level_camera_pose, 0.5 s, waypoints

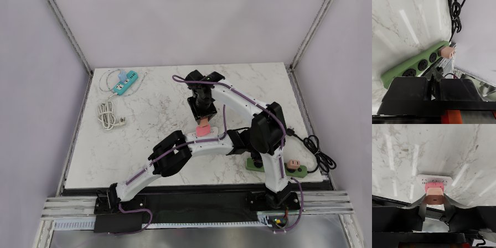R 50 827 522, -10 97 21, 93 2 36, 42. L 329 885 350, 77 63 4, 63 -75 -21, 0. Camera 956, -2 86 52, 100 3 0
R512707380490597521593502536042 L582721337577563504563425479000

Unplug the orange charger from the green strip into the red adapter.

R514712378489596524593502537000 L582722337577564505563425479000
